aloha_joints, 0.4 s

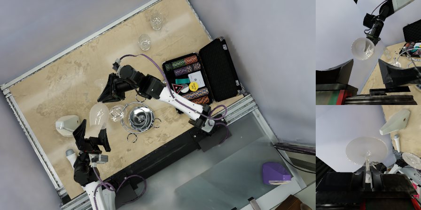R joints 31 111 124 -41 -37 95, 371 67 396, 29 88 -37, -49 -20 -85, 13. L joints -8 56 39 47 47 19, 293 143 399, 48 -81 34, -52 -57 -64, 87. Camera 174 -78 1572, 5 -4 -100, -52 -86 1
[-0.134, 0.971, 0.676, 0.814, 0.816, 0.337, 0.99, 0.535, 1.931, 2.161, -0.716, -0.651, 1.660, 0.14]

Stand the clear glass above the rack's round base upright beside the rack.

[-0.246, 1.104, 0.768, 0.898, 0.709, 0.188, 1.00, 0.535, 1.933, 2.156, -0.711, -0.648, 1.658, 0.00]
